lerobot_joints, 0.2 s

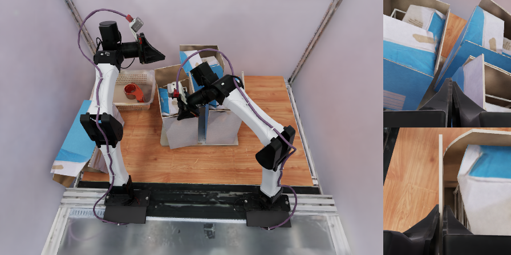R joints 43 109 118 -62 -46 -45, 258 73 296, -18 82 -55, 97 23 2, 3. L joints 0 118 133 -33 73 -1, 478 149 405, 28 -95 -10, -90 -30 33, 0. Camera -175 -3 952, 51 3 -86, 3 -100 -2
{"right_j1.pos": 43.0, "right_j2.pos": 108.6, "right_j3.pos": 118.2, "right_j4.pos": -61.7, "right_j5.pos": -45.8, "right_j6.pos": -45.0, "right_grip.pos": 3, "left_j1.pos": 0.4, "left_j2.pos": 118.0, "left_j3.pos": 132.5, "left_j4.pos": -32.8, "left_j5.pos": 73.4, "left_j6.pos": -0.8, "left_grip.pos": 0}

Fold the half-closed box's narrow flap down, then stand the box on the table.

{"right_j1.pos": 43.0, "right_j2.pos": 108.6, "right_j3.pos": 118.2, "right_j4.pos": -61.7, "right_j5.pos": -45.8, "right_j6.pos": -45.1, "right_grip.pos": 0, "left_j1.pos": -0.6, "left_j2.pos": 118.5, "left_j3.pos": 124.6, "left_j4.pos": -29.8, "left_j5.pos": 77.9, "left_j6.pos": 1.5, "left_grip.pos": 0}
